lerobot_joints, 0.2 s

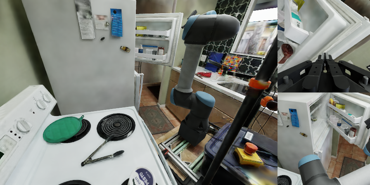R joints -245 -92 90 -161 -40 -61, 532 -368 644, 96 -22 -20, -1 -70 71, 2. Camera -249 710 531, 72 -54 -45, -57 -82 6
{"j1.pos": -244.8, "j2.pos": -91.6, "j3.pos": 90.4, "j4.pos": -160.7, "j5.pos": -39.5, "j6.pos": -60.5, "grip.pos": 2}

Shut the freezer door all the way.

{"j1.pos": -247.2, "j2.pos": -86.4, "j3.pos": 82.3, "j4.pos": -158.2, "j5.pos": -34.5, "j6.pos": -71.6, "grip.pos": 0}
